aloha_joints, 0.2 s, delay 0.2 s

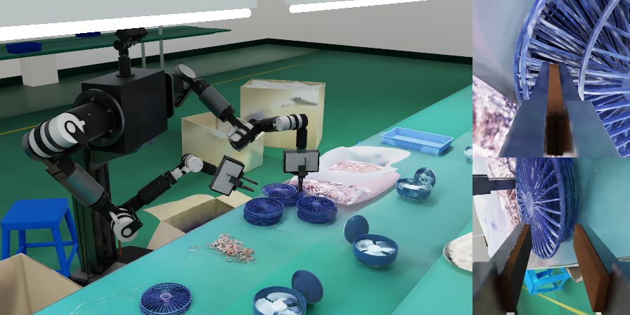R joints 118 -114 -130 -83 -11 58 102, 461 151 78, 73 50 -46, -38 -26 -89, 25. L joints -141 -96 133 -66 -30 107 24, 635 249 51, 1 0 -100, -93 -37 -1, 0. Camera 1029 -1616 879, -32 88 -34, 94 34 0
[-2.462, -1.671, 2.326, -1.156, -0.530, 1.876, 0.417, 0.00, 2.059, -1.991, -2.270, -1.446, -0.184, 1.008, 1.781, 0.34]

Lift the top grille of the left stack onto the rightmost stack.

[-2.462, -1.671, 2.326, -1.152, -0.529, 1.874, 0.418, 0.00, 2.189, -1.994, -2.320, -1.248, -0.156, 0.917, 1.904, 0.36]
